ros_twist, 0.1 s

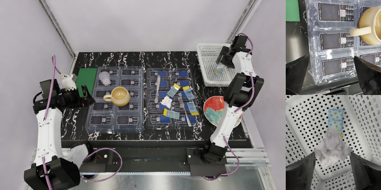R 546 -495 120, 60 -25 -76, -43 -90 -4, 62. L 242 316 180, 65 -27 -71, -4 -95 32, 84. Camera -122 9 856, 51 2 -86, 1 -100 -2

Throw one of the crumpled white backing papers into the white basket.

right_twist: {linear: {x: 0.005, y: -0.002, z: -0.065}, angular: {x: 0.04, y: 0.10, z: -0.01}}
right_gripper: {position: 0.058}
left_twist: {linear: {x: 0.000, y: 0.000, z: 0.000}, angular: {x: 0.00, y: 0.00, z: 0.00}}
left_gripper: {position: 0.084}
